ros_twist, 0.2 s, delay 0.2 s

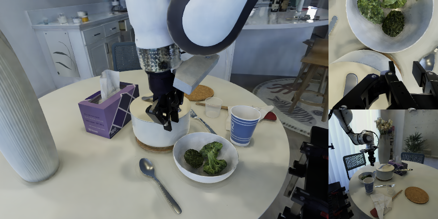R 534 155 146, -3 -16 -99, -1 99 -16, 34. Camera 302 503 435, 50 -70 -51, -82 -57 -3

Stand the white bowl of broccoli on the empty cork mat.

twist: {linear: {x: -0.093, y: 0.073, z: -0.067}, angular: {x: -0.19, y: -0.02, z: 0.02}}
gripper: {position: 0.034}
